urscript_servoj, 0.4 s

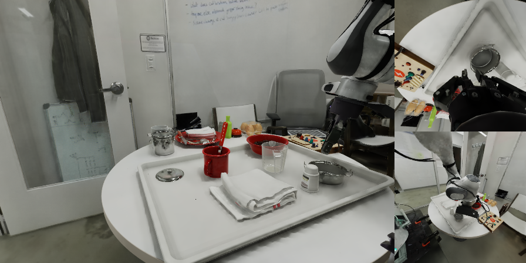R joints -57 19 33 -144 17 164 -72, 460 -157 84, 19 19 -96, -51 86 7, 27. Camera 127 481 319, 85 -45 -26, -47 -88 -3
servoj([-0.9918, 0.3301, 0.5810, -2.5124, 0.3032, 2.8676, -1.2543])
rq_move(173)

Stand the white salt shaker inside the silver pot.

servoj([-0.9145, 0.1619, 0.6236, -2.6096, 0.2104, 2.7772, -1.2445])
rq_move(87)
